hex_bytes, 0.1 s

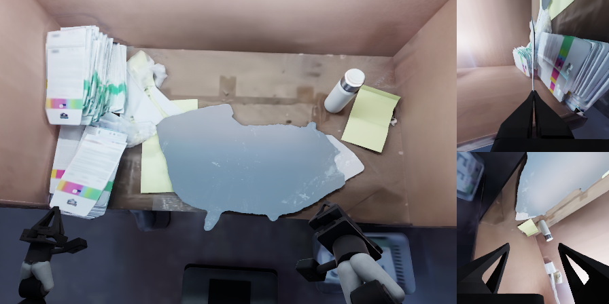R 220 602 4, 16 81 56, -70 -30 65, 89. L -501 765 29, 5 24 97, 0 97 -24, 1. Base. Camera 903, -2 97 25, 100 3 0

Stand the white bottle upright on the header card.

8147CF88E7807A675801689E7B17FD7C3872817FFF800800800
